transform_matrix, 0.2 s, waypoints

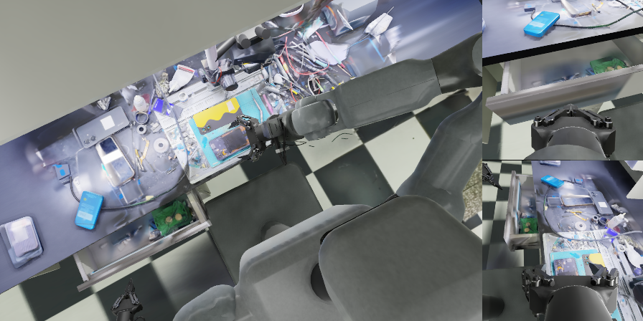R 361 20 160, 22 56 -80, 98 -14 17, 89. L 130 523 -36, 65 -18 -74, -26 -97 1, 0. Camera 186 84 1144, 12 -6 -99, -44 -90 0
right matrix: 0.013 0.975 0.220 0.361 0.815 -0.138 0.563 0.020 0.579 0.172 -0.797 0.160; gripper: 0.089
left matrix: 0.717 -0.257 0.648 0.130 -0.186 -0.966 -0.177 0.523 0.672 0.006 -0.741 -0.036; gripper: 0.000

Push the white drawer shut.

left matrix: 0.716 -0.260 0.647 0.140 -0.193 -0.966 -0.174 0.526 0.670 0.000 -0.742 -0.054
